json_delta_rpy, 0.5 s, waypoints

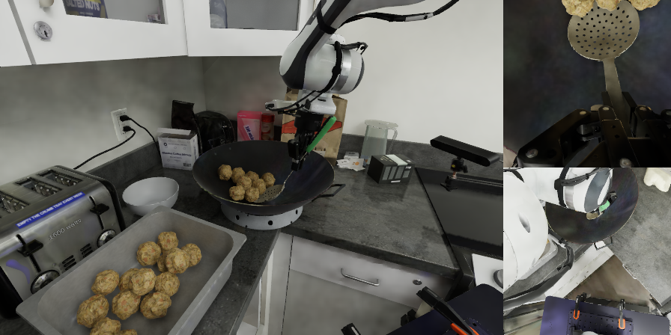R 569 -47 166, 0 17 -99, 39 -91 -16, 17. Camera 47 362 492, 80 -39 -46, -44 -90 1

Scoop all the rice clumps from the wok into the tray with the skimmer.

{"arm": {"position": {"x": 13.4, "y": 12.0, "z": 6.5}, "rotation": {"roll": 0.9, "pitch": -2.7, "yaw": 0.7}, "grip": 0.00}}
